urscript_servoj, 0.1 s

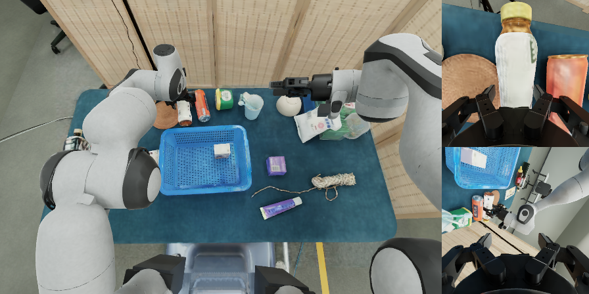R joints -10 22 2 -102 74 99 77, 649 -114 334, 10 95 -31, -39 32 86, 85. L joints -1 55 0 -72 0 127 -61, 749 242 34, 0 0 -100, 27 -96 0, 68. Camera 244 1 858, 36 5 -93, 10 -99 -1
servoj([-0.1691, 0.3810, 0.0278, -1.7884, 1.2850, 1.7201, 1.3371]) # right
rq_move(0) # right
servoj([-0.0170, 0.9601, 0.0075, -1.2639, -0.0069, 2.2220, -1.0634]) # left
rq_move(50) # left

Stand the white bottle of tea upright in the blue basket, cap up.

servoj([-0.0180, 0.9680, 0.0080, -1.2616, -0.0074, 2.2273, -1.0634]) # left
rq_move(171) # left
